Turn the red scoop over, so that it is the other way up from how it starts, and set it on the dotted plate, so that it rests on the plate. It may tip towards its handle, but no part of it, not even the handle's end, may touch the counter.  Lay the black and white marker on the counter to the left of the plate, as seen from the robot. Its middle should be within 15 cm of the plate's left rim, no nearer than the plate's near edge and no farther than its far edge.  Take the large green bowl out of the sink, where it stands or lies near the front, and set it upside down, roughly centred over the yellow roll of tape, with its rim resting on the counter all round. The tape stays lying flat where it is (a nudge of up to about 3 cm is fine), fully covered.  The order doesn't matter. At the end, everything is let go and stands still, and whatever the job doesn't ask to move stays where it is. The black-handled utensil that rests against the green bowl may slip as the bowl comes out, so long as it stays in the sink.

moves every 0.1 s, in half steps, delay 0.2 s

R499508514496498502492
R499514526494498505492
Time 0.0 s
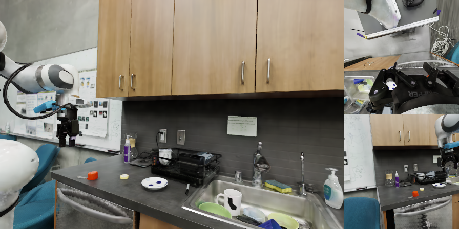C499 R393537421510598486421517559086e375456313

R495536569485492510493
R493554609478488516500
R492568641470486521500
R494578661466484523500
R495584675462482526500
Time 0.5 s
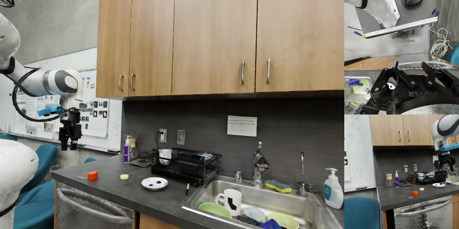C499 R392541428507598481419516556077e378452324

R494588681463482528500
R492586680463482528500
R491582674461482528500
R493576668460482526500
R493572668462482526500
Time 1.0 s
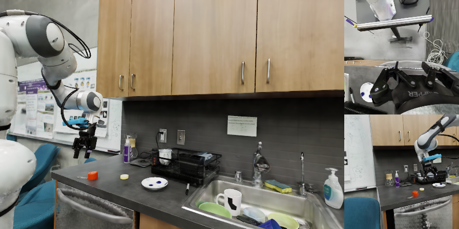C499 R390559458495592461411513543077e396453372

R490570662464484524500
R489566656468484521500
R495542627479490514500
R504518622491494511500
R511492607497496508500
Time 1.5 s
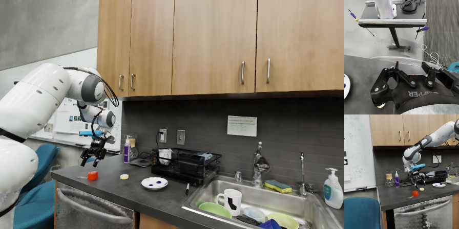C499 R387574476488580441406509532077e407474405

R513482569496496504500
R508490541
R506496523
R505496514498494498500
R507494509498494496500
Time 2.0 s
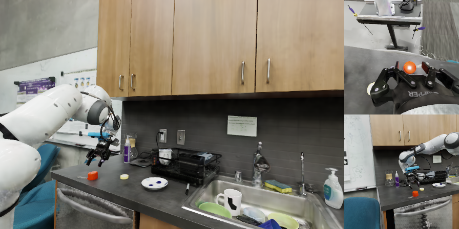C499 R387576490483577439405505532077e407492418

R509492507500494496500
R507494507
R505496506
R504498502
hold
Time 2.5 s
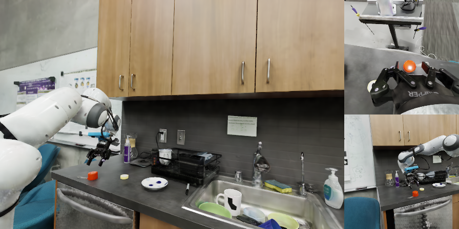C499 R388575491486577438405506529077e405495420

hold
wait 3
R499508506504500500500
R497516512510498499500
R496534520518496496500
R492550523525494493500
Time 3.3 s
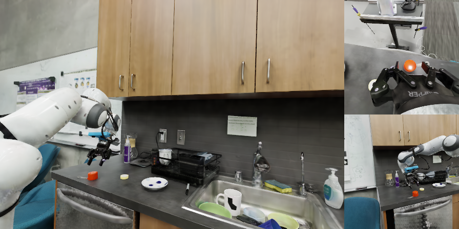C499 R388575492487577438404507529077e405495420

R490558505521494494500
R488556483516494494500
R493546469510496495500
R496538462506498497500
R503524466
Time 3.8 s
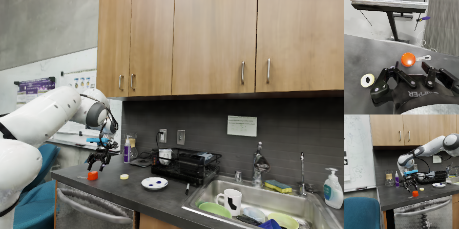C499 R387586496490584446404506527077e405494419

R505512471
R506502477
R504496483
R503494486
R501492488
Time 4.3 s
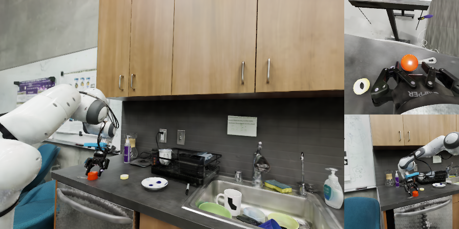C499 R387591492491584446404506526077e406491418

R501494490
R501494490
R501496488
R498500484
R494504484
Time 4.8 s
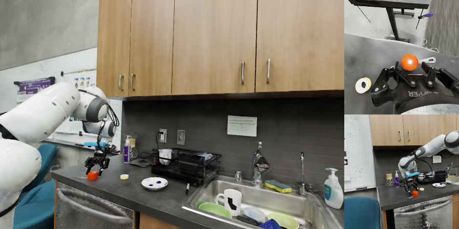C499 R387589492491585448404506526077e406489417

R493506489
R493506495
R494504501
R494500503
R496498504
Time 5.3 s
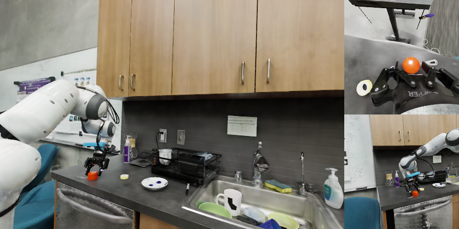C499 R387590490492585448404507526077e406487415

R496498504
R496498504
R496500504
R496500504
R498500504
R498500504
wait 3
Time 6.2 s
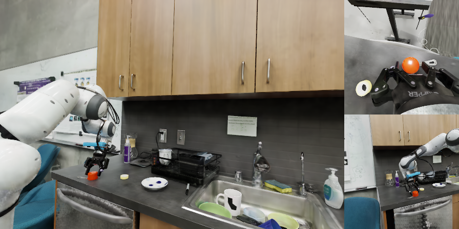C499 R387590490491585448404506526077e406487415

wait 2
R498504500500500500460
R498502500500500500460
R498502500500500500460
R500502500500500498460
R500502502500500498460
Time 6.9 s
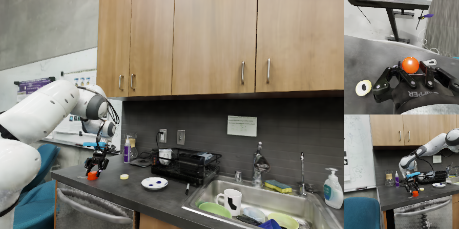C499 R387590490491585448404506526054e406487415

R500500502500500498460
R500500500500500498460
R500500500500500498460
hold
hold
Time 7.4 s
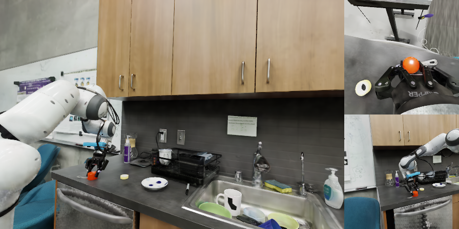C499 R387590491491585448404506526051e406487415

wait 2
R502492500504500498490
R502482502508502495490
R500468504519506488490
R497454506530508481490
R496456502545512469490
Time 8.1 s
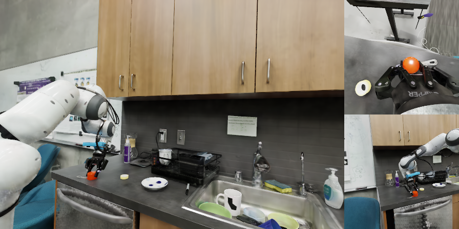C499 R386589492491586450404506529051e406485414

R497462494555512462490
R498472484558514456490
R501480474560516456490
R505486471562516456490
R509488471562518456490
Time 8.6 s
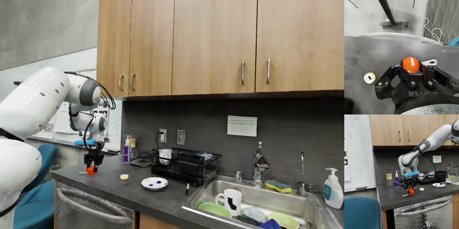C499 R382585499503597477409512540051e402474406

R511488473562518458490
R508486475562518460490
R506484479561516464490
R502484480557514466490
R500484484557514466490
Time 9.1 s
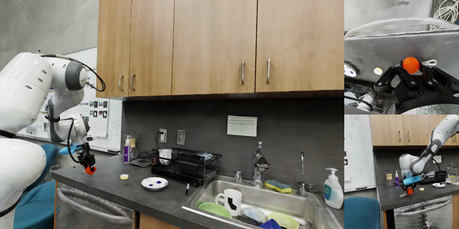C499 R380585501531594514420517557051e393463396

R499484488557516466490
R497486490559516466490
R499486492559516464490
R499498494553514467490
R500512496545512471490
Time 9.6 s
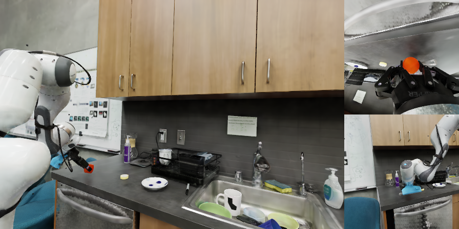C499 R377583502554573543431510572051e384462393

R506528495530508479490
R510538499519506486490
R512534503511504489490
R515526505505502491490
R512516503501500494490
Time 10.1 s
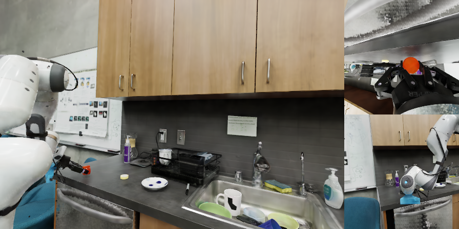C499 R375587502567551554438499578051e376467397

R512508501
R512502497
R512502495
R511502493498496496490
R509502493
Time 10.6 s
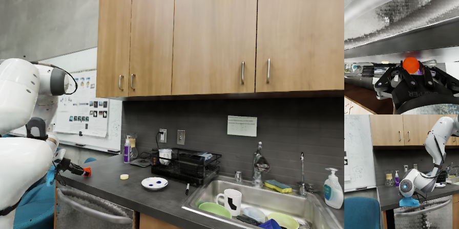C499 R376589503568549554439499579051e374469399

R507504491
R503502492
R501502492
R501502492
R501502492
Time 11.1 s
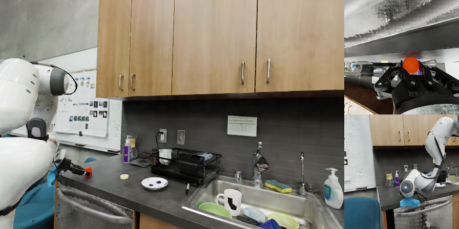C499 R377589504569548555438500578051e374469399

R501502492498500500523
R501502492498500500523
R501502494498500500523
R500498498500500500516
R496494504500500502507
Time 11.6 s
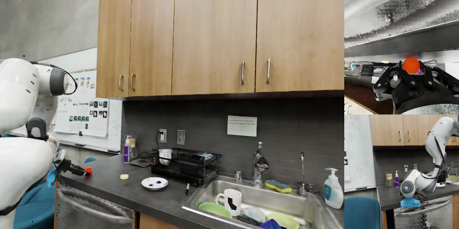C499 R377589502569548554438501578062e374469399

R497492506
R497492506
R496494504
R498498504
hold
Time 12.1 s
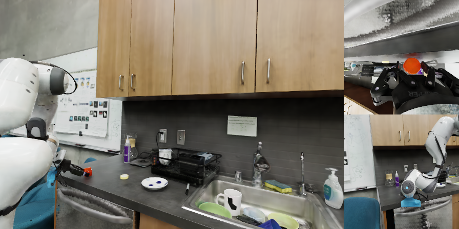C499 R377589502568548555437500578074e374469399

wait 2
R500502502496500504500
R500502502493498511500
R502500502484496526500
R504496502478494538500
R508488499473492547500
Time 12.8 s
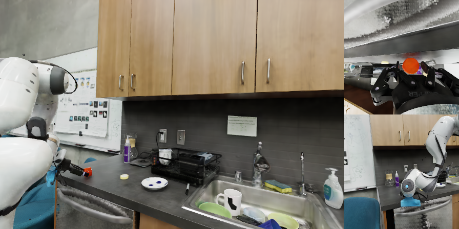C499 R376590503565554554436499577074e377467398

R509484493469492551500
R505486487467490554500
R500490482467488554500
R496494480467488554500
R494498479467488552500
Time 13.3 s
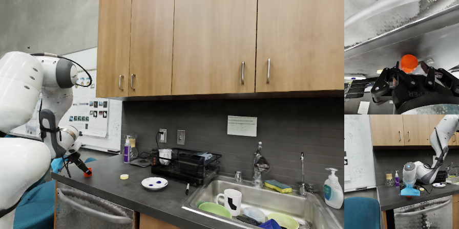C499 R376588505538582543434491574074e387463395

R494502477467488550500
R492506477469488549500
R490510477467488552500
R488514479465488554500
R486520481463486556500
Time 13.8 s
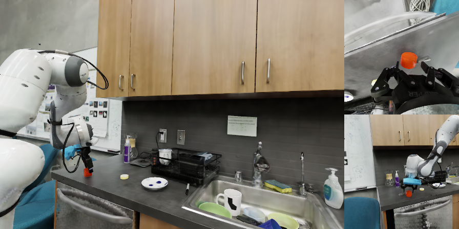C499 R377585505504596527433482572074e400462393

R481524486462486558500
R475522494462486560500
R472520499460486560500
R470516503462486560500
R470512505462488562500
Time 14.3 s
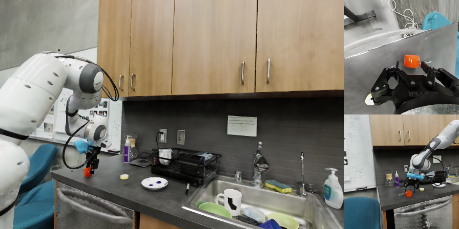C499 R378586502474596509435476572074e412465395

R470510505469490551500
R472508505474492543500
R472504503481494528500
R472498499486496519500
R476494496489496511500
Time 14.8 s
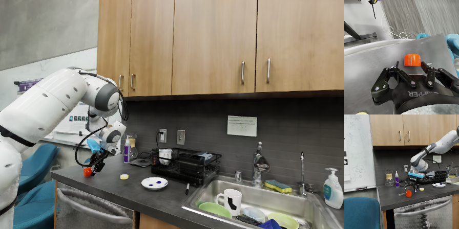C499 R377589502447584491439469573074e424477402

R479492492491498509500
R483494490491498507500
R485496487491498507500
R489498489492498505500
R493500493494500503500
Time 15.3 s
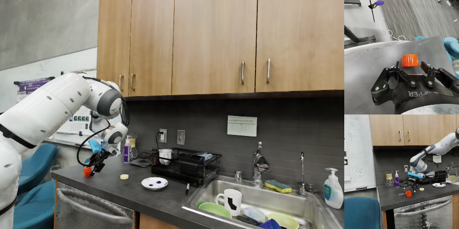C499 R375588503444582488439468572074e426480404

R498502496
hold
hold
hold
hold
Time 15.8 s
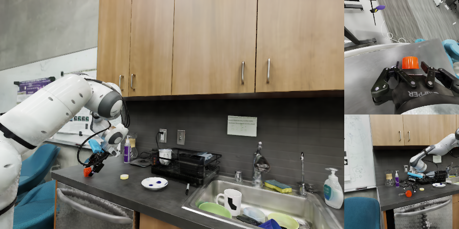C499 R374588502442581486439469573074e427481404

hold
hold
hold
hold
R502500500500500498460
R502500500500500498460
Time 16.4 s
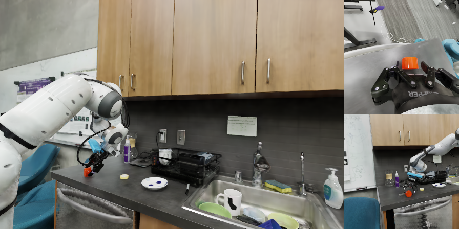C499 R374588502442580486440469573074e427481404

R502500500500500498460
R502500500500500498460
R502500500500500498460
R502502498500498498460
R502500498500498500460
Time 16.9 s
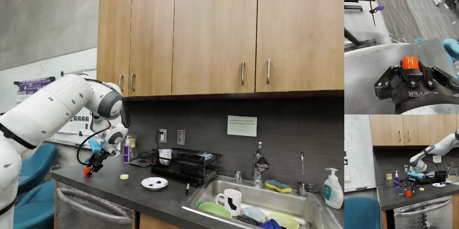C499 R374588502442581487440469574052e427481404

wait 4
R510492497504498498490
R518484496508496495490
R541460488517492488490
R561440482524488483490
R589434469536484474490
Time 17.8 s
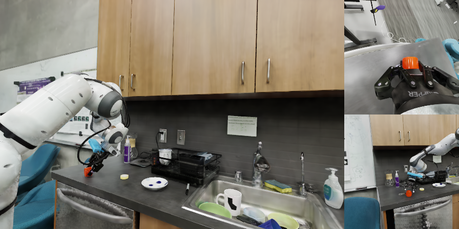C499 R375587502444581487438469573052e426480403

R610440457543482468490
R635464444549478463490
R650484435552476459490
R660500430556476454490
R663506425556474454490
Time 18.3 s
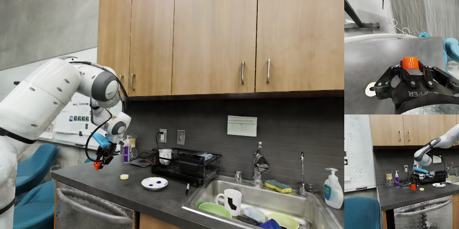C499 R393577500457590501427464558052e425468391

R661506424556474454490
R659502424556474454490
R656500428554476454490
R652500431552478455490
R644500433550478455490
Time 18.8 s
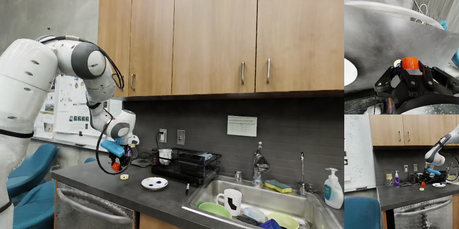C499 R424577492477593529411468532052e421457375

R643500438548478457490
R649502439548478455490
R655502446552478457490
R650506455555478462490
R645506463557476466490
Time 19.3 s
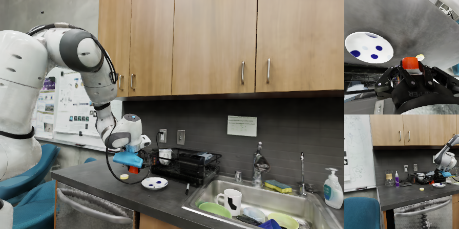C499 R452576481496584554401488511052e428456362

R616518476552480475490
R593528487544486482490
R560538498533492489490
R539540506525496491490
R523528512517498492490
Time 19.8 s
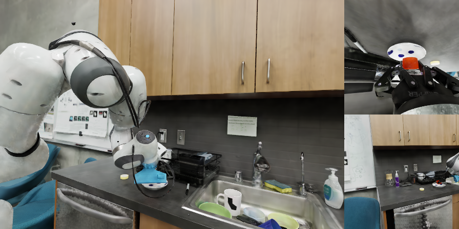C499 R478582471501567574400506496052e456475342

R515516513511500493490
R513504511507502493490
R515498509505502491490
R515496505503504492490
R515498505503504492490
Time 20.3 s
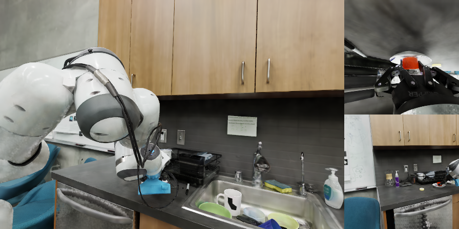C499 R479586472499563578400505494052e464487337

R512498503503504492490
R508500503501502494490
R506502501
R504502500
R504502500
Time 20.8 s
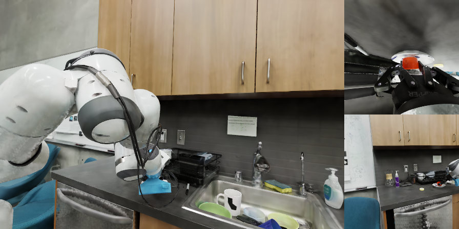C499 R480586473502562579400509495052e464487337

hold
hold
hold
hold
R498500500500500500515
R498500500500500500515
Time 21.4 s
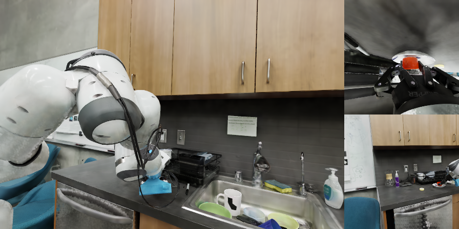C499 R481586473502562579401509496052e464488338

R500500500500500500515
R500500500500500500509
hold
hold
hold
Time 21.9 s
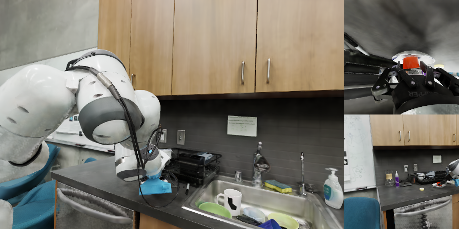C499 R481586473502562579401509496067e464487336

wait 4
R499496494
R499492488
R499478472
R498464456
R496442442496502500500
R491428431492502503500
R505432431482504504500
R520444436471508507500
R557478448459514510468
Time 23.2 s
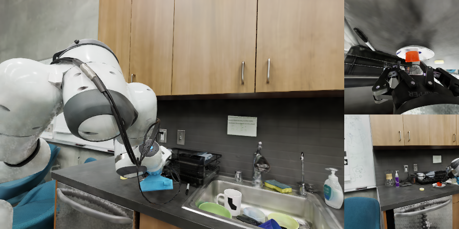C499 R483577469504559581401510498067e461484332

R587504461449518513468
R620520476443522514471
R645522488441526512481
R652512497445528510491
R649500501449528509500
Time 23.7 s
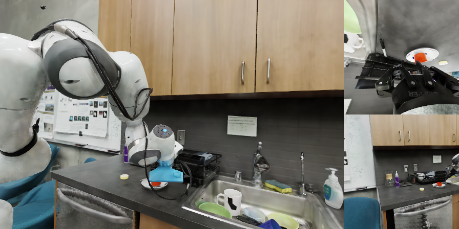C499 R500578461504577563400502505035e449469340

R615490501461522508500
R586496493469518507500
R549502487481512508500
R522508484487508507500
R505510485493506509500
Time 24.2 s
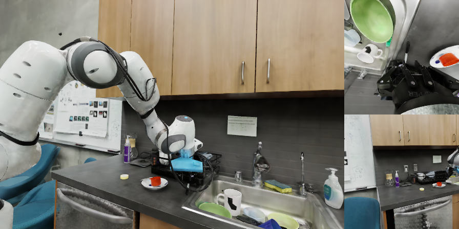C499 R520578463509589544401503515035e445466360

R497510488495506509500
R495510490495504509500
R495510490495504509500
R497506492497504506500
R498504496
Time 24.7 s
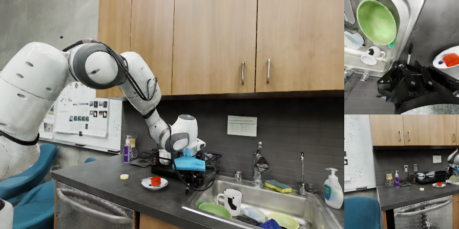C499 R522579462509591541401502517035e446467361

hold
hold
hold
hold
hold
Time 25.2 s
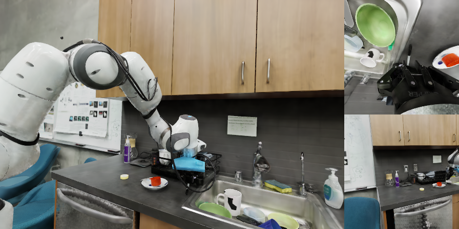C499 R522579461507591540402500518035e446467361

R498506500
R496512500500498500500
R494530505
R493546509500496500500
R495554515
R502554522
R508544523
R510536523504500496500
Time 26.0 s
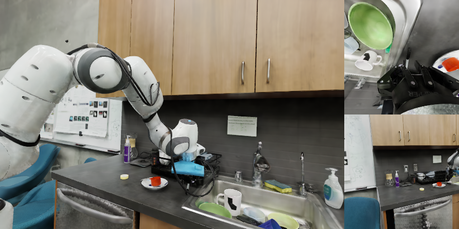C499 R520587462505592538401498516035e448470363

R512522519504500496500
R512512515504502496500
R511504511506502495500
R511500509506502495500
R509498505504502496500
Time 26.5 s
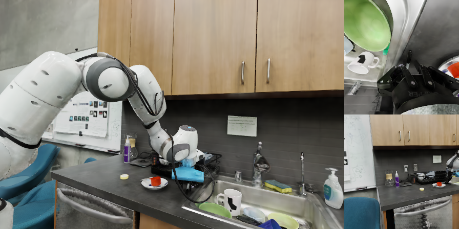C499 R520592464504592538401498515035e451473365

R507498505504502496500
R507498505504502496500
R507498505504502496500
R504500504
hold
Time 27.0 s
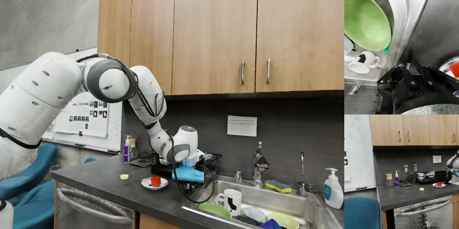C499 R521592465505592539401499516035e452474365

hold
hold
R498500496
R498500496
R498498496
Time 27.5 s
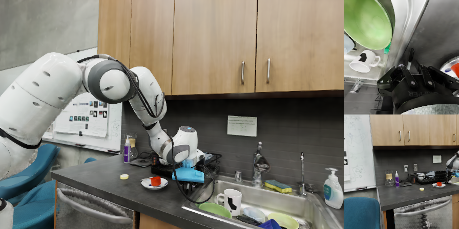C499 R521592465507591540401500516035e452474365

R498498496
R498498496
R498498496
R498498498
R500496498
R500496498
R500496498
R500496498
R500496498
R500496498
hold
hold
hold
R498502496
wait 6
